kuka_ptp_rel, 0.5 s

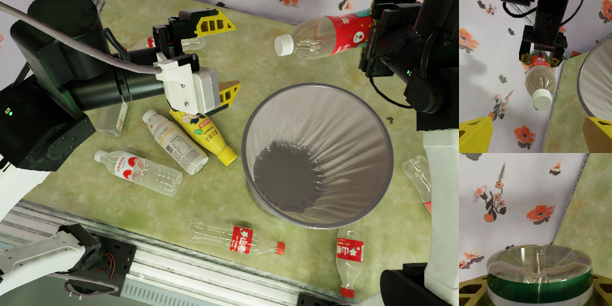R joints 17 114 130 -52 1 87, 517 -151 346, 78 22 -59, -55 -22 -81, 52. L joints -26 79 88 -21 31 51, 343 54 432, 54 -82 -18, -66 -29 -69, 66. Camera 135 0 773, 24 6 -97, 26 -97 1

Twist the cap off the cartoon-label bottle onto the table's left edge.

R: PTP_REL {A1 2.02, A2 -2.60, A3 -1.10, A4 -1.01, A5 0.67, A6 2.35}
R: GRIP(36.9)
L: GRIP(65.5)
